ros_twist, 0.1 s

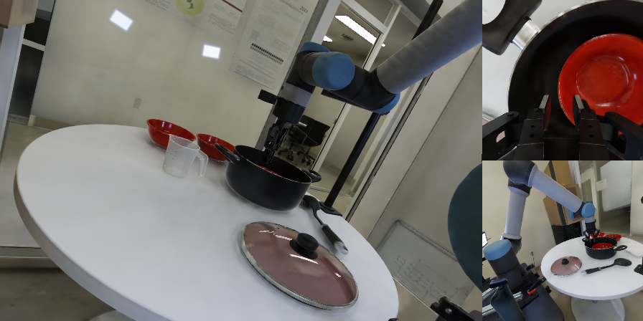R 606 -111 129, 0 0 -100, 54 -84 0, 25. Camera 61 456 280, 73 -65 -24, -54 -75 39

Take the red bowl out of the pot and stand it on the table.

twist: {linear: {x: -0.001, y: 0.002, z: -0.126}, angular: {x: -0.01, y: -0.03, z: -0.03}}
gripper: {position: 0.025}
